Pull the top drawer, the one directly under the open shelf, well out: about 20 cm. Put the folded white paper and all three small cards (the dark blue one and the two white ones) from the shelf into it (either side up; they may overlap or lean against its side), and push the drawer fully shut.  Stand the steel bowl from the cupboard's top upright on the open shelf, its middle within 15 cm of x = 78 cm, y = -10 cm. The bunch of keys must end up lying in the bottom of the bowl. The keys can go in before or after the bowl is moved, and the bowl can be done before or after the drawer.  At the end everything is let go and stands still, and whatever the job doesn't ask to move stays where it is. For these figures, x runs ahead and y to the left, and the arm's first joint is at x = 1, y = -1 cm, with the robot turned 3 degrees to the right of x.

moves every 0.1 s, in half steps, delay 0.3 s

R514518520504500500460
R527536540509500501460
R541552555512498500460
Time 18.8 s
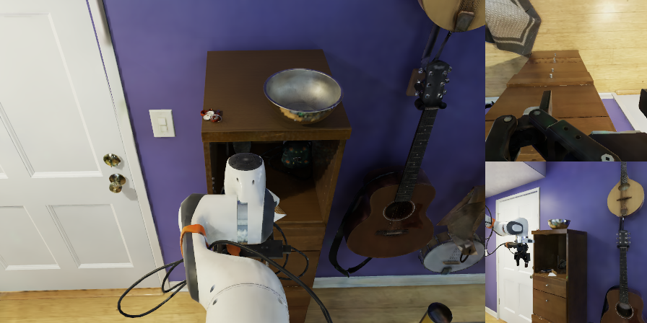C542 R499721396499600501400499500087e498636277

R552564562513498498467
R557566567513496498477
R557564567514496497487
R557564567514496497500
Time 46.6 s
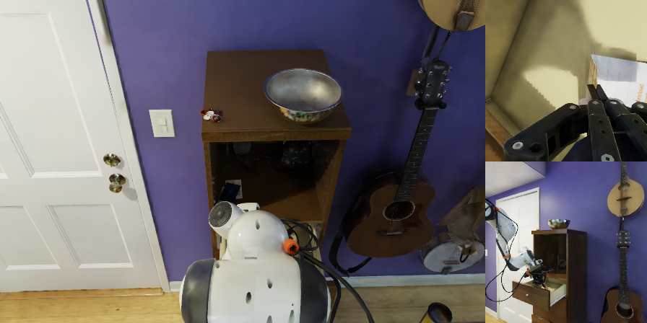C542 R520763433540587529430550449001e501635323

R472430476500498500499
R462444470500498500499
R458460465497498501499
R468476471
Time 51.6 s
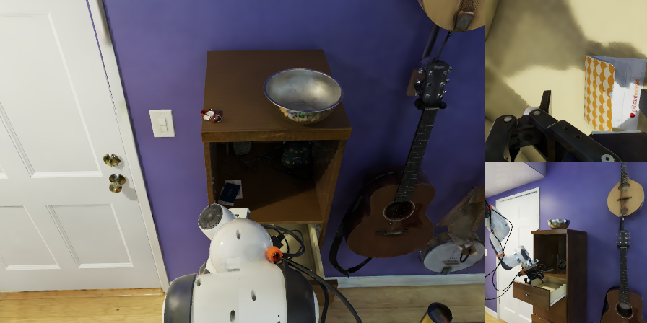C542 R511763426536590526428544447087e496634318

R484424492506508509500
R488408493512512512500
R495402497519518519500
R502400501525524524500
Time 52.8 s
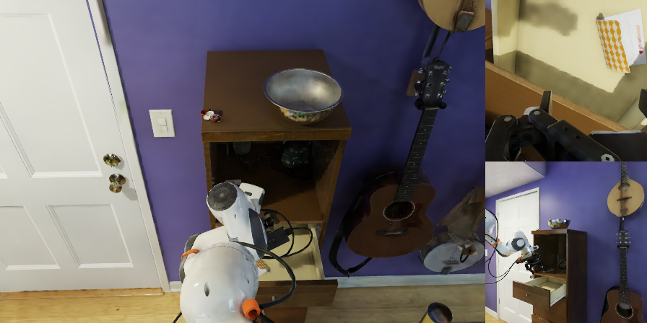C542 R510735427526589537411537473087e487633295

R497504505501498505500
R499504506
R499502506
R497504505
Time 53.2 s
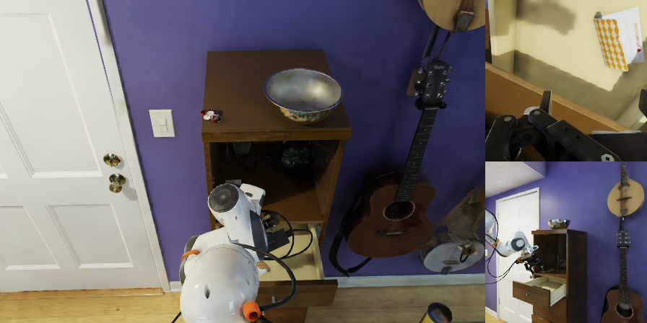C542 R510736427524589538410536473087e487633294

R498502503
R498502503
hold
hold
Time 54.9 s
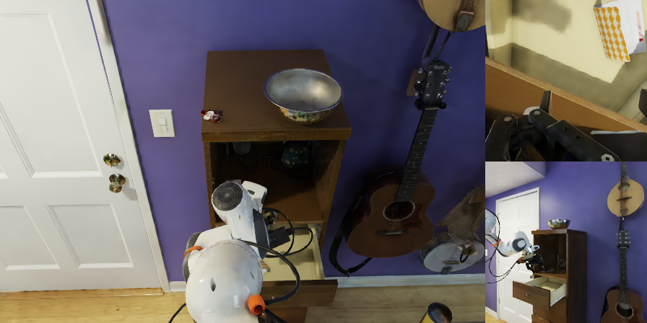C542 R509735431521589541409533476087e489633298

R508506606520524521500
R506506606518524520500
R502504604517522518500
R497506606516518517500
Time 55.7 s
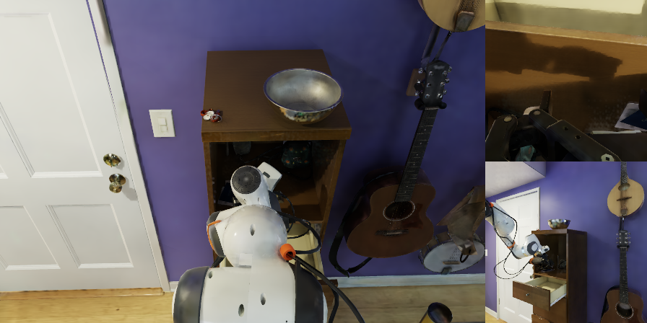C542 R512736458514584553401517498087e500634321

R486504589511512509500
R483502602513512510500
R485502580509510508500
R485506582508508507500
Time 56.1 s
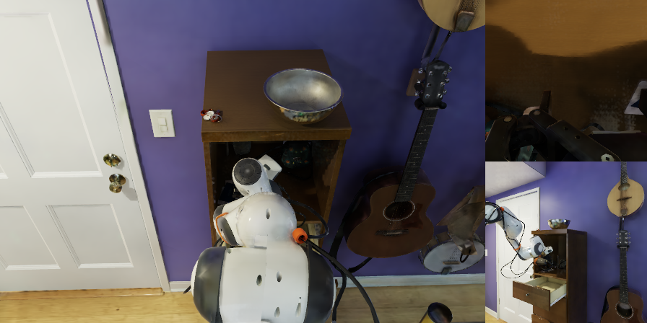C542 R512737469512582555401512503087e505637330

R484508584509508505500
R484506581507508504500
R482508576505506503500
R483508567
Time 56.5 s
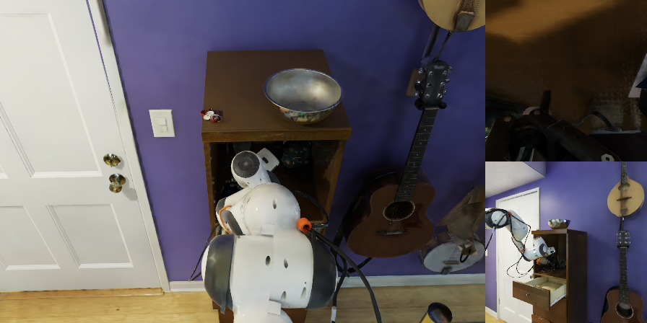C542 R510738482510580559401507508087e508642340

R488508558
R490504548
R494506536
R497508524
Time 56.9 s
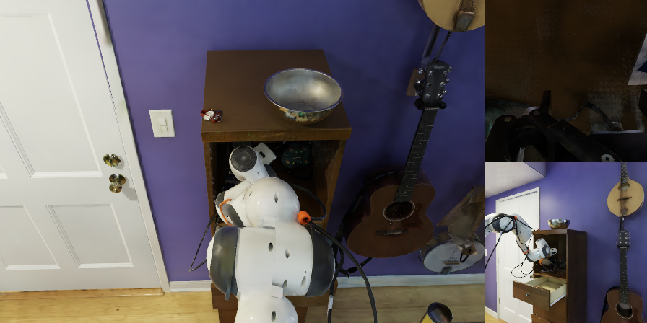C542 R507740492509579560400504509087e509647348

R500510516
R501512510
R501512510
R500510507
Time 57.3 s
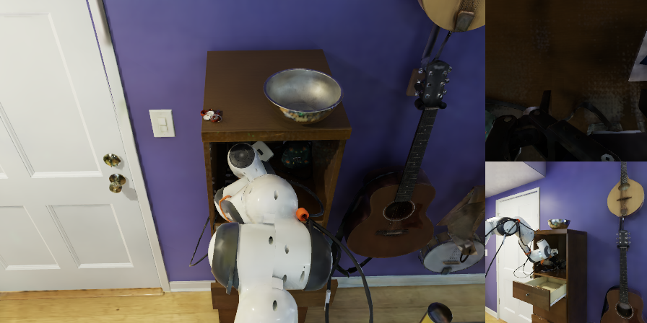C542 R506742496509579560400504509087e510650352

R499508506
R498508503
R499508502
R499508502
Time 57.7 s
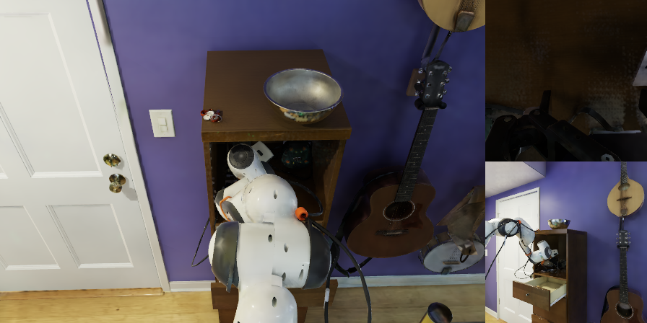C542 R506744498509579560401505509087e510652353

R500508500
R498510499
R498510499
R498510499
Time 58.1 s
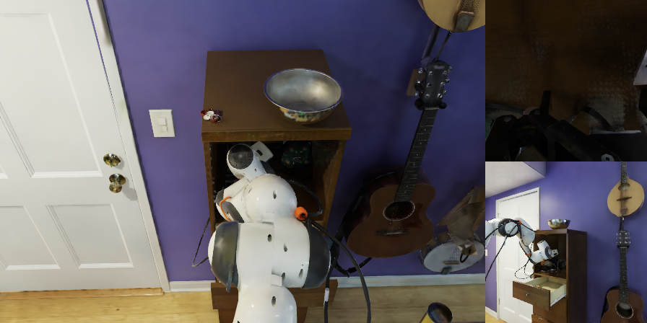C542 R506744498510579561401505510087e509652354

R498510499
R498510499
R497510489
R494508480
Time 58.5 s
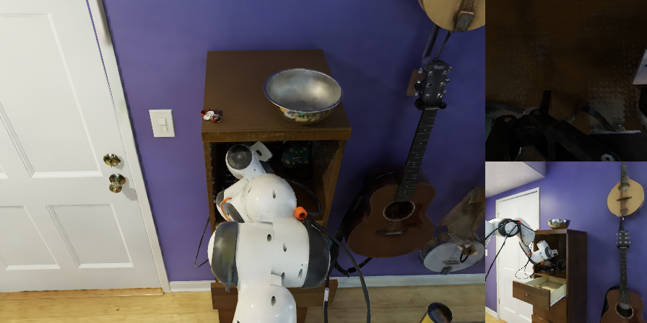C542 R506744498511579561401505511087e509652354

R494508471
R497508463
R500508453
R505508445
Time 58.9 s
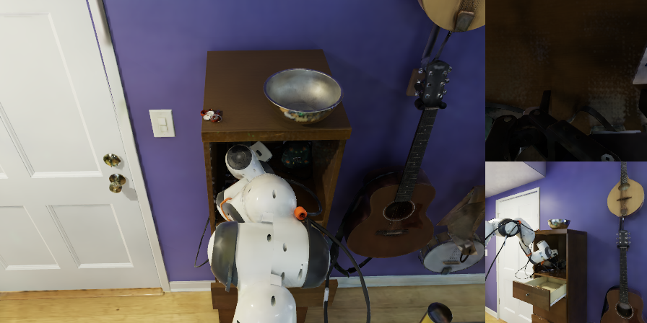C542 R506744498511578561401505511087e509652354

R508508437
R513508433
R515508429
R517508429
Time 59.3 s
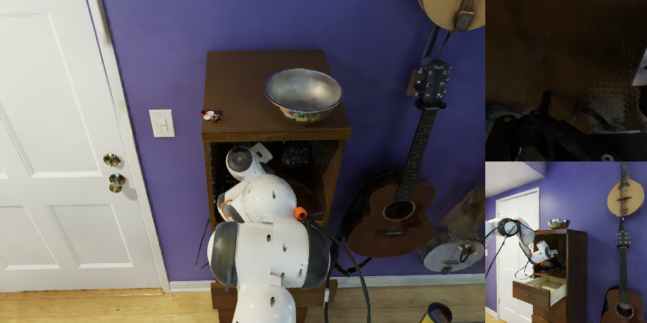C542 R506744498510578562401504511087e509651353

R520508428
R522508429
R522508429
R523508427
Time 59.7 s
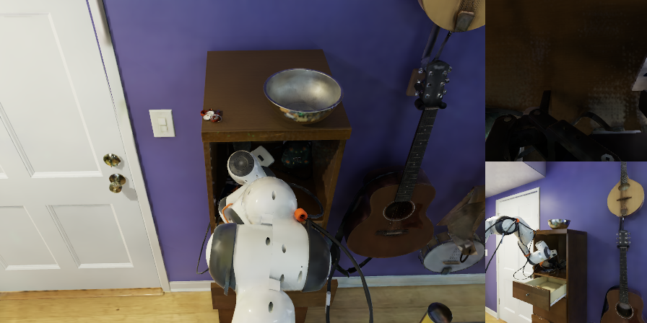C542 R507744493510578562401504511087e509649351

R523508427495500497500
R523508427495500497500
R523508427495500497500
R523510427495500497500
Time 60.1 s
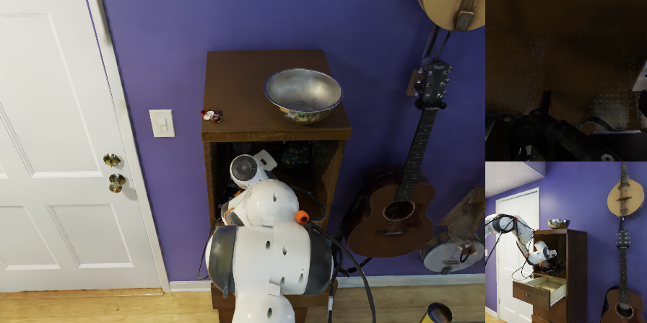C542 R509744490510578562401504511087e509647348

R523510427
R523510427
R523510427
R524510426494498499500
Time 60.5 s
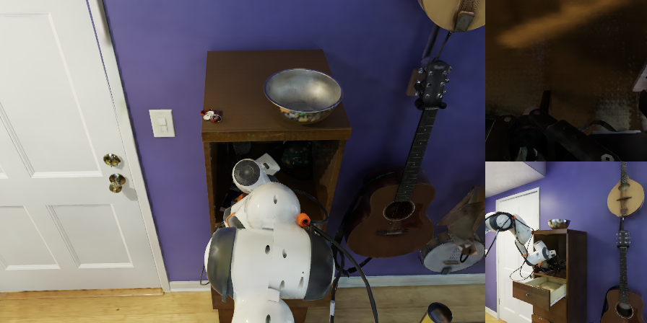C542 R511744485510578562401504512087e509645345

R524510426495498497500
R523510427495498497500
R520510428495498497500
R522510429495498497500
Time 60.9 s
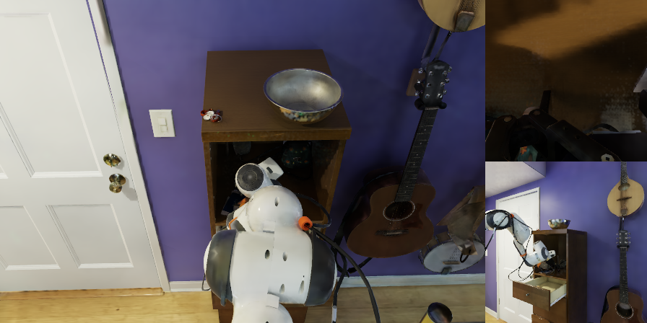C542 R513744481511578562401504512087e508644342

R522510429495496497500
R520508433493496496500
R519508437493496496500
R516510439493498496500
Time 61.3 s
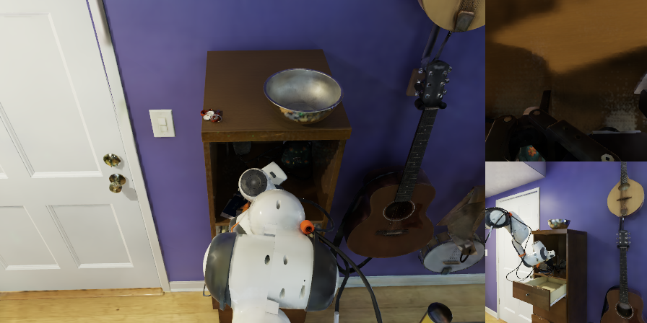C542 R515744476511578562401503513087e508642339

R515510441495498497500
R514510443495498497500
R512510446495498497500
R511510451495498497500
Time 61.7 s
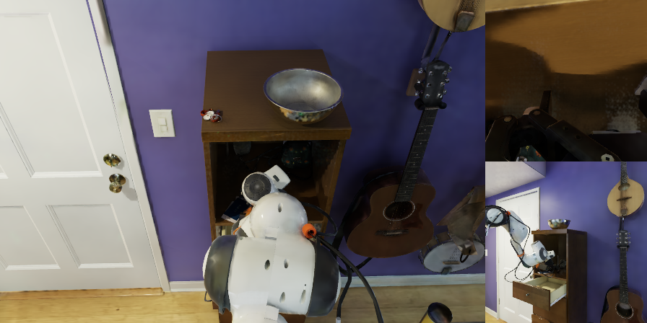C542 R517744472511578562401504512087e508641336

R511508455495498497500
R509510459495498497500
R508510460495496497500
R508510460495496497500
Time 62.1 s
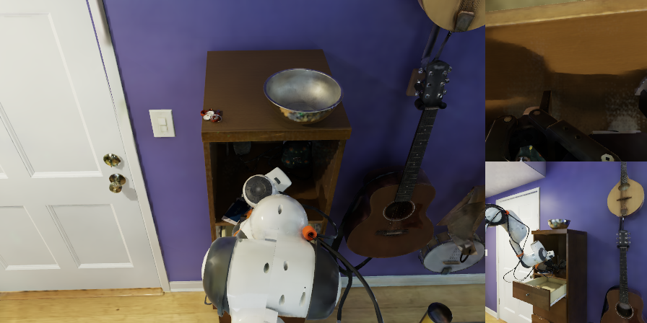C542 R518744470511578562401504512087e508640335

R508510463495496497500
R508510463495498497500
R508510463495498497500
R507510462495498497500
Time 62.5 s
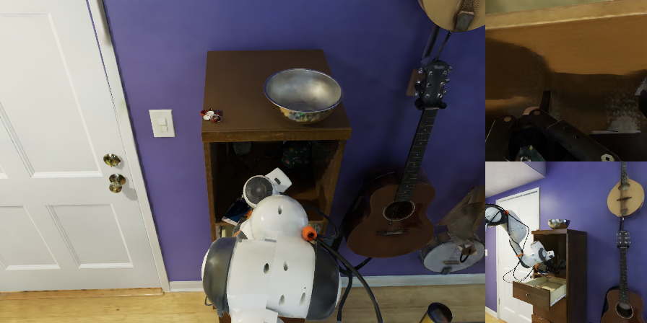C542 R518744470511578562401504512087e508640335

R505510456495498497500
R505510449495498497500
R504510444495498497500
R501510440495498497500
R501510437495498497500
R501510437495498497500
R498510438495498497500
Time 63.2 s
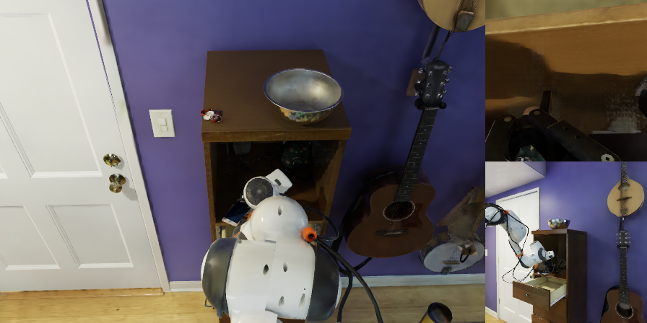C542 R518744469510577562401504512087e508639334

R498510438495498497500
R499510443495498497500
R498510445495498497500
R498510445495498497500
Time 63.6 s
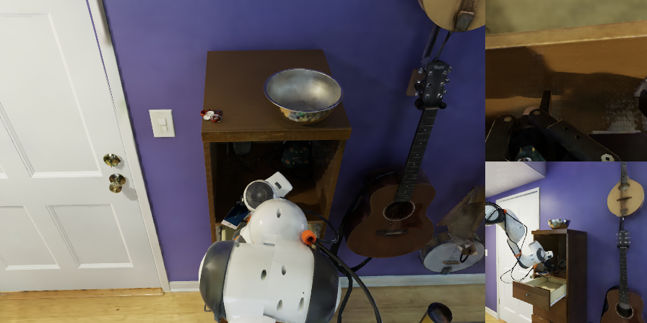C542 R518744466510578562401504512087e507638332

R499510448495498497500
R498510452495498497500
R501510456495498497500
R501510461
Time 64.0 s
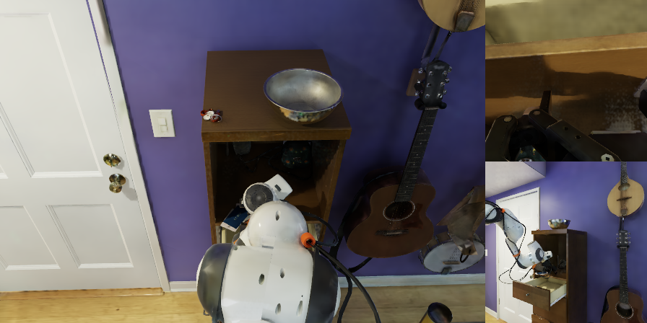C542 R517744463510578562401504512087e506638330

R502510462
R501510463
R501510463
R501510463
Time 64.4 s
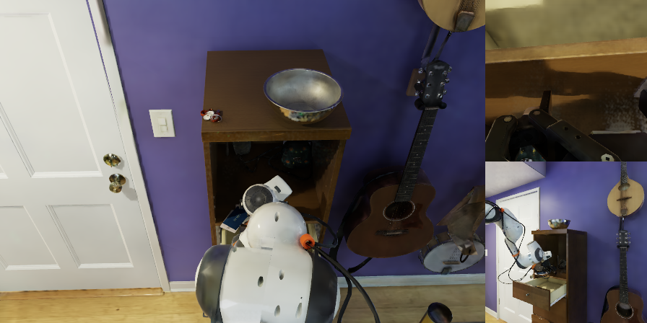C542 R517744462510578562401504512087e506637329

R501510463
R502504480497500498500
R501500498498500499500
R501490503
R500480507
R498468503500494493500
R497458498502488485500
R495450485502482473500
R493444473503476464500
R490444463504474458500
R486446457505472456500
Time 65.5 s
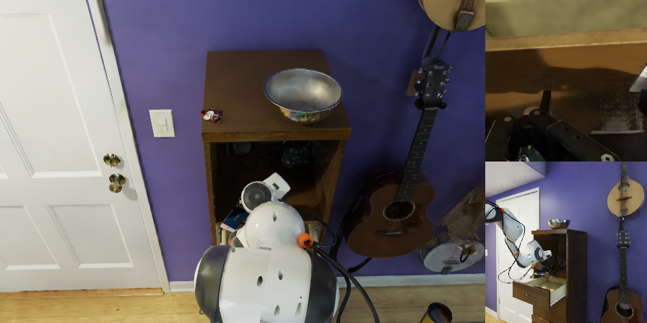C542 R516742463510578562401506508087e506637329

R484450453506472455500
R482454452506474455500
R480456453506474455500
R478456452505474456500
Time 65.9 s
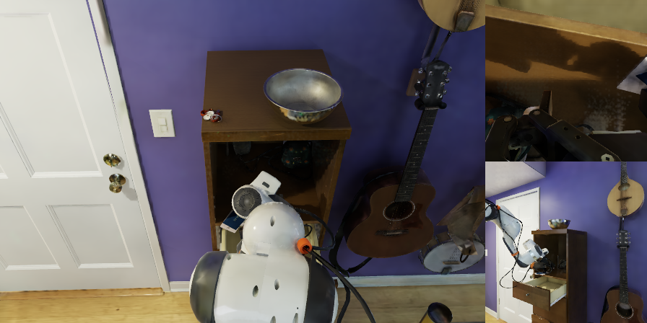C542 R513738460515574565404526492087e504636325

R474458449505472456500
R474460447506472455500
R473464444506472455500
R470466445508474456500
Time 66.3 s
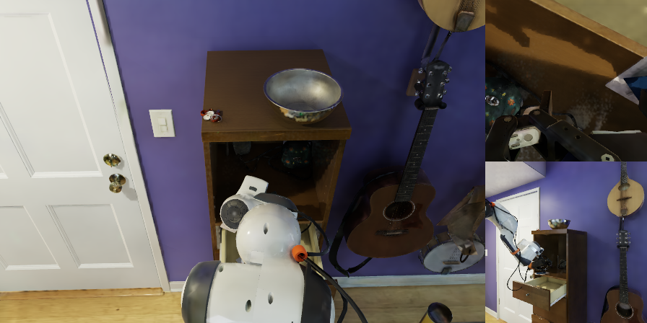C542 R510735456519569570414546478087e502634320

R469472444508472456500
R466478444508472456500
R464482443508472456500
R464484443508472456500
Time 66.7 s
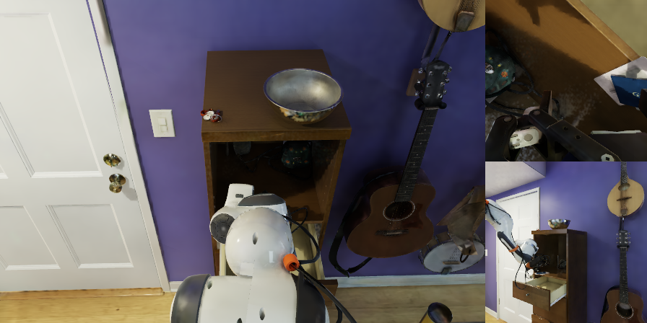C542 R507733452521564573428561467087e499633315

R464486443508472456500
R465486442509472454500
R465486442509472454500
R466488440508472456500
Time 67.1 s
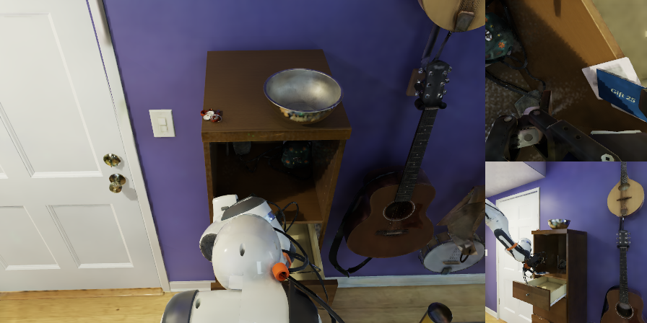C542 R501732446521557579451576458087e496632309

R476486451506480466500
R483492455506480466500
R488496458507478465500
R491500462506480466500
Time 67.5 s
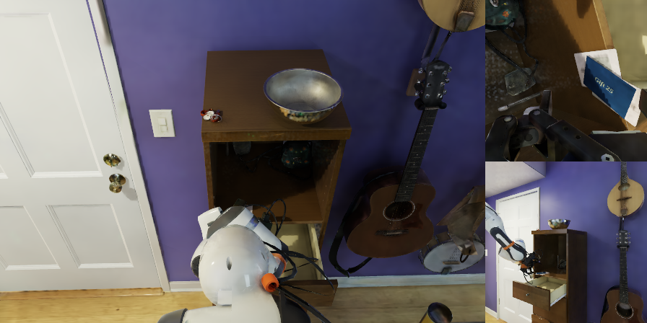C542 R496732442520552583472584454087e494632304

R494504468506484471500
R495506474506486475500
R498508476505488477500
R501512479505488477500
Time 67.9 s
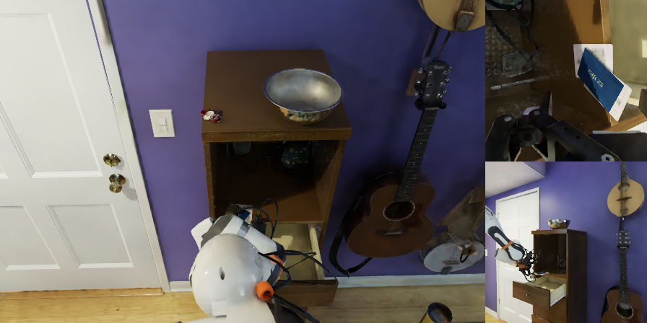C542 R493733438518547586491588454087e493632300

R501514479504488479500
R500512481502490480500
R499510483501494487500
R499506486501496491500
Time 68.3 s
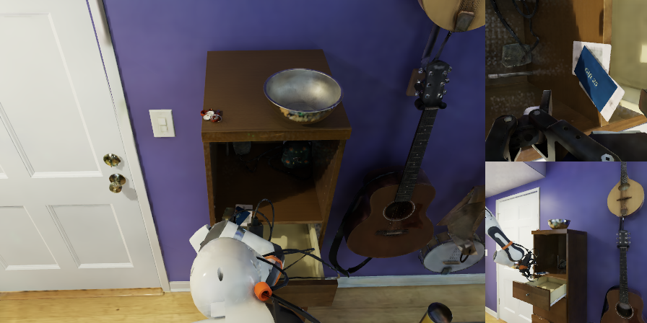C542 R493734437516544588502589455087e493632300

R499504486501498491500
R501502487501498494500
R501502487501498494500
R501502487501498494500
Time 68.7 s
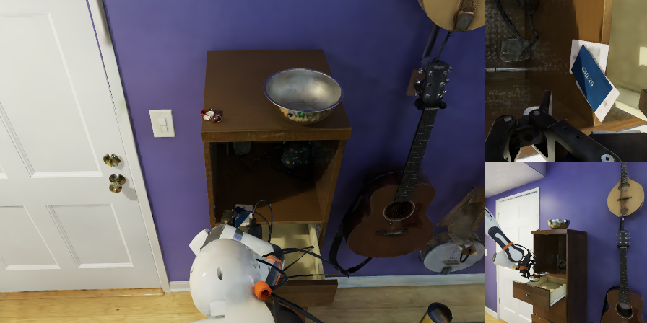C542 R493736437516543589506589455087e493632300

R502498489
R502494492
R504492493
R505492496
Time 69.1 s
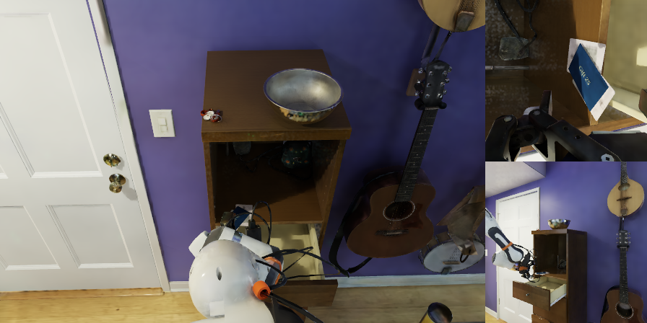C542 R492737436515543589509589456087e492632300

R504494498
hold
hold
R502504501
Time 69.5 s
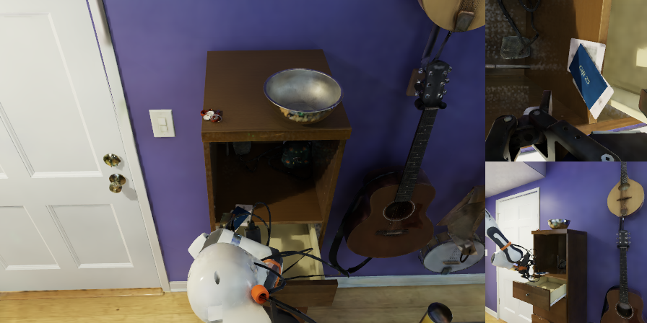C542 R492736435516542589510589456087e492632299

R502504501
R502504501
R501504503
R499504502
R499504502
R499504502
R499504502
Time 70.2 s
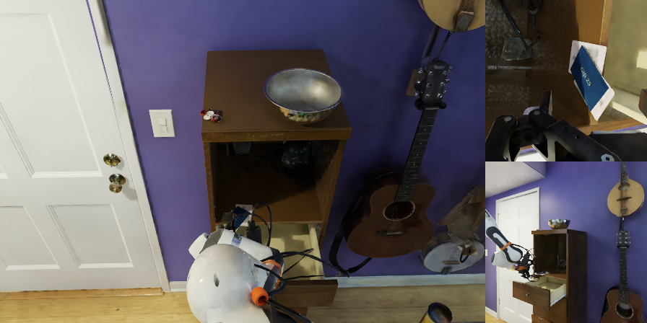C542 R493735435516541590510590457087e492632298

R499504502
hold
hold
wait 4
R498506503500500500460
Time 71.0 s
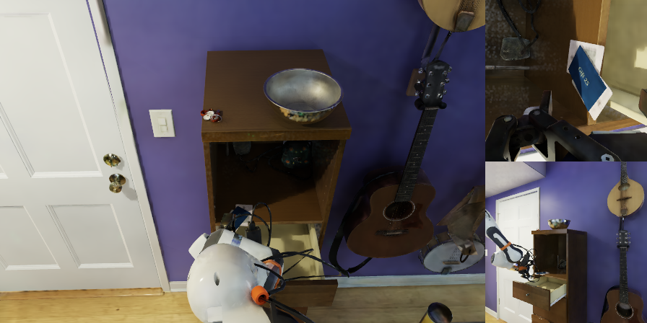C542 R493736435516542589510589456087e492632298

R498512503500500500460
R498520503500500500461
R500524504500500500472
R499526509502502501482
R500526512502502501492
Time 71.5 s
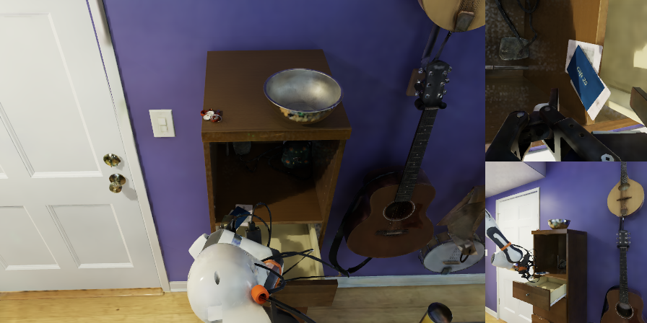C542 R493737435516542589510589456073e492632299

R501522526
R500516535
R501510540
R503508542
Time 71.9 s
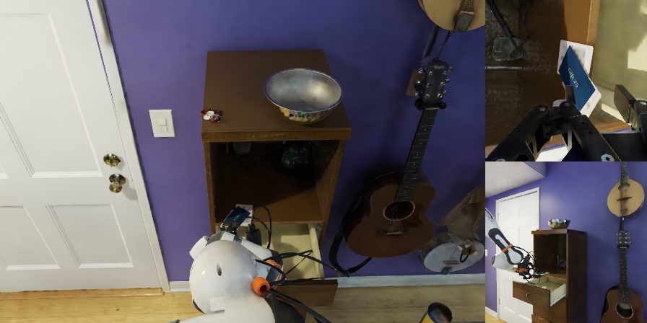C542 R493741435517543589510589455045e493632302

R506506536
R506506532
R506504529
R507504527
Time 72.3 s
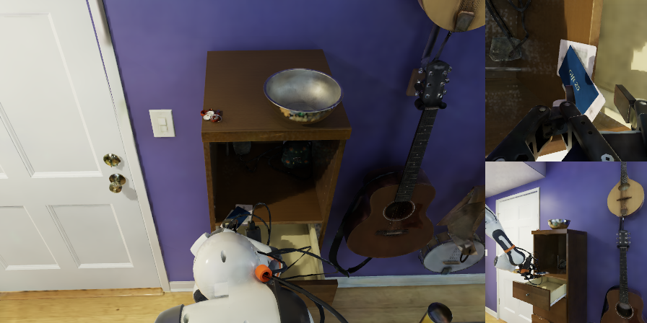C542 R493742439516543589510589455045e494632308

R508502526
R508502521
R507500516
R505500510
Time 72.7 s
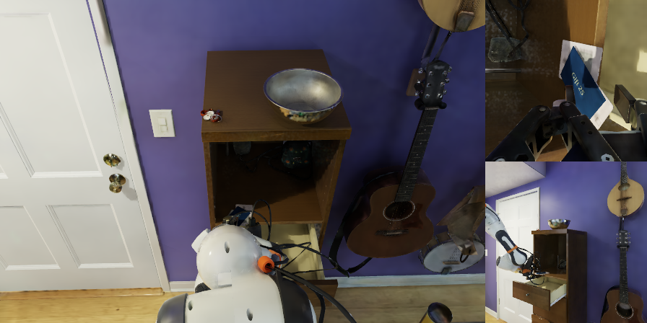C542 R494743443516543589510589455045e495633311

R505498508
R506498506
R506498506
R504498505
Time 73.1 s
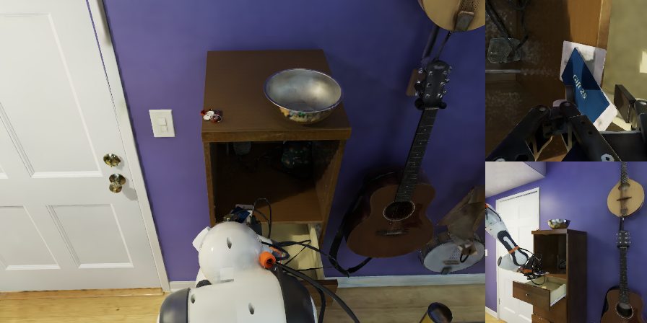C542 R494743445516544589509589455045e495633313

hold
hold
R496500500
R494500499
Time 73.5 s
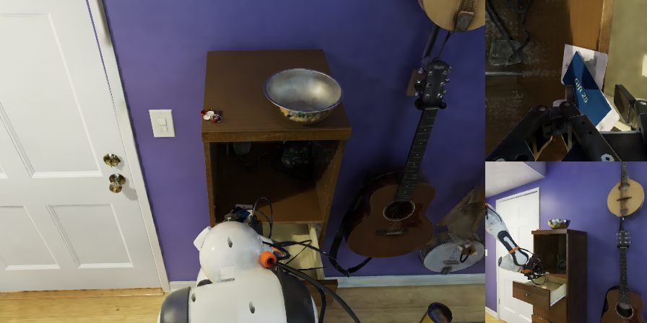C542 R495743445517543589510589455045e495633314

R496500500
hold
hold
hold
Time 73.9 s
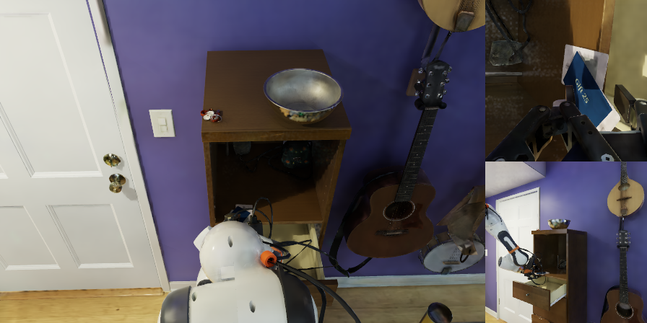C542 R495743445517543589510589456045e495633314

hold
R498494499500500500460
R498488499500500500460
R499478502500500500460
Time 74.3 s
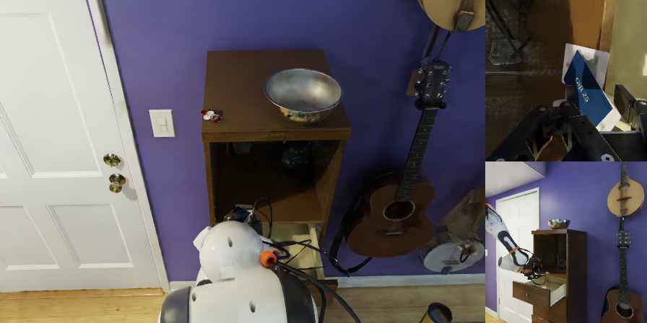C542 R495743445517543589510589456045e495633314

R501470503500500500468
R501464505500500500479
R502456508500500500486
R503450511500500500487
